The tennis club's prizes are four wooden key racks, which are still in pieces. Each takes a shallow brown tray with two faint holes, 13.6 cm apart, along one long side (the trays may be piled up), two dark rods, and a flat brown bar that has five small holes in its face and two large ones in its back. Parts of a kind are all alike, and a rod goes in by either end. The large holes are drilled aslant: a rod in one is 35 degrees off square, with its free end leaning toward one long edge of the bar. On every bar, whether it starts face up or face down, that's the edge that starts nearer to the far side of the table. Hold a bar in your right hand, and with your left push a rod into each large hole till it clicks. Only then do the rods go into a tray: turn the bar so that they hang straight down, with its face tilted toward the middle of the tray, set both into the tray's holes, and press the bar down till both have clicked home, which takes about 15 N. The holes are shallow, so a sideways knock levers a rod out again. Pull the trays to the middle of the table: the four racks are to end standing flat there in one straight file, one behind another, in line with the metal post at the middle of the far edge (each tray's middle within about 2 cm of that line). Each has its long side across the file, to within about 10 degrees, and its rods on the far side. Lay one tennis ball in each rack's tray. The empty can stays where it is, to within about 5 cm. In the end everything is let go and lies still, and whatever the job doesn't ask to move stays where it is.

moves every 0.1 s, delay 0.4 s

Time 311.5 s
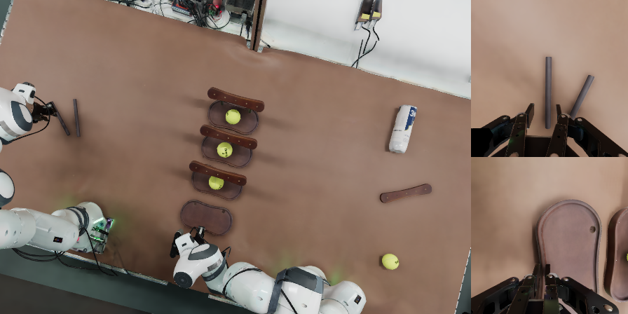C587 R464858189509595531525468591010e540712163 L294844315501600499586500550037e329698236

L500501498
R500500500499500501515 L499506499
R500500499499499501515 L498511501
R501489499499500501515 L497520504
R502478498499501501508 L496528508
R520468509499507503537 L494534511
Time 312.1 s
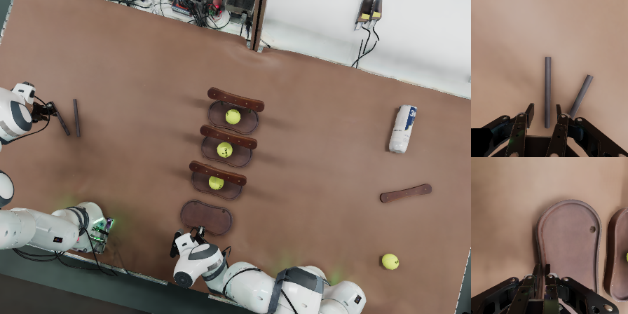C587 R464858189510595531525468591010e540711163 L295843315501600499586500550037e328698236

R539461520499512504537 L492538513
R560469535498518505537 L492536515
R572479543498522507526 L492533516
R578490545498524508515 L492528515
R579498545497525509500 L493524515
